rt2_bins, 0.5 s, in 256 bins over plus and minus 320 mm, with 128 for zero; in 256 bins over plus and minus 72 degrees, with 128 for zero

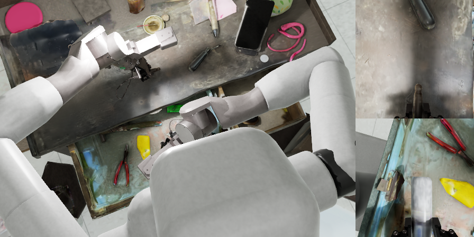R 169 28 5, -10 33 -94, 96 28 0, 28. L 435 -13 61, 0 -34 -94, -100 -1 0, 14. Camera 65 40 1050, 20 -8 -98, -37 -93 0

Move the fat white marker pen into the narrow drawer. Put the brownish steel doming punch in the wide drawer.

0 139 87 133 128 128 112 216 108 151 125 128 128 142 255
